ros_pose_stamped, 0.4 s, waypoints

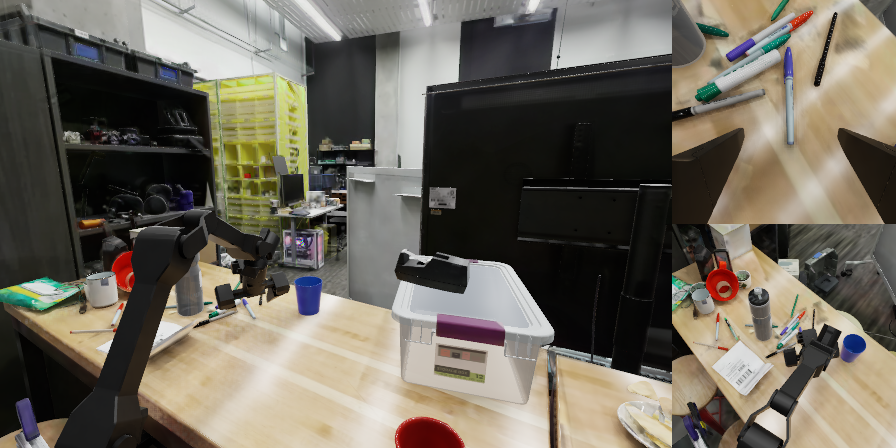R 482 227 49, 34 49 -80, 86 -50 7, 86. Camera -113 -427 442, 83 52 -19, 53 -85 0
pose: {position: {x: 0.4819, y: 0.2272, z: 0.0490}, orientation: {x: -0.817, y: -0.483, z: -0.287, w: 0.129}}
gripper: {position: 0.0859}

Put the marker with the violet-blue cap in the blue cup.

pose: {position: {x: 0.4843, y: 0.2297, z: 0.0463}, orientation: {x: -0.816, y: -0.484, z: -0.287, w: 0.128}}
gripper: {position: 0.0464}
